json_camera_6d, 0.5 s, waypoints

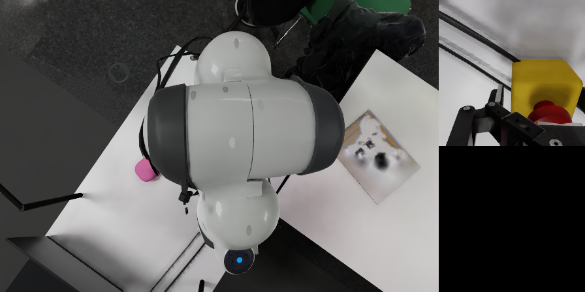R -11 275 901, -17 8 98, 3 100 -7, 88. Camera 954, 0 -7 -100
{"arm": {"position": [-0.011, 0.275, 0.901], "rotation": [0.984, -0.014, 0.175, 0.028, 0.997, -0.073], "gripper": 0.088}}

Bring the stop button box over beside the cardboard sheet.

{"arm": {"position": [-0.013, 0.276, 0.904], "rotation": [0.983, -0.015, 0.184, 0.028, 0.997, -0.067], "gripper": 0.084}}
